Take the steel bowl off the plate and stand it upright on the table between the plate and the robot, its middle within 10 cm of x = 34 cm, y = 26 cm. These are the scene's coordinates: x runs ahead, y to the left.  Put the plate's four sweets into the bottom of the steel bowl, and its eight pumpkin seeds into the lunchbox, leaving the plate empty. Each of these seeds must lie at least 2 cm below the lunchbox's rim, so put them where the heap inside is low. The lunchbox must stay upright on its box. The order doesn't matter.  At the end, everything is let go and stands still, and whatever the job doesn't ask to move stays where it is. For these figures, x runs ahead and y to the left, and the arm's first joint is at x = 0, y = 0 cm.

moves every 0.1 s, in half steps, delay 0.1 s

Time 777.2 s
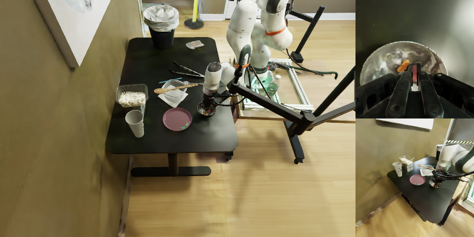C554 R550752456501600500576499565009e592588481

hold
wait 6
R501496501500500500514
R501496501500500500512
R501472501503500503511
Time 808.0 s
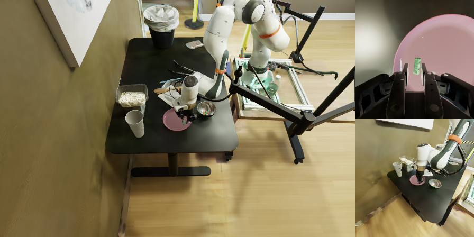C554 R514754432496600503407495536025e573602483

R499496501
R501494501
R503494500
R504494502
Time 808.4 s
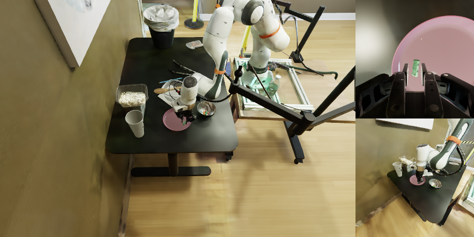C554 R513754432496600503407495537025e572603483

R504494502
R504494502
R504494502
R504496502
R504496502
R503500500
R499504499
R500510500
R500514500
R501518499
R501520499
R501524499
R500526500
R499526499
R499526499
R496522498
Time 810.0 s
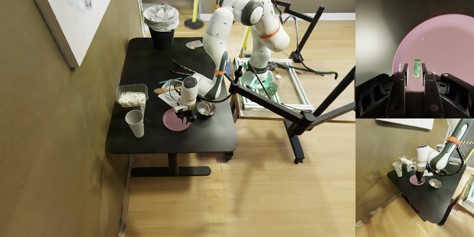C554 R514755432496600503407495537025e572604483

R496520498
R496518498
R494516497
R494516497
R493516498
R494516497
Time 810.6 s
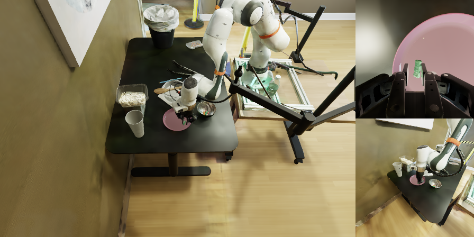C554 R514756432496600503407495537025e572604482

R494512497
R494506497
R494502497
hold
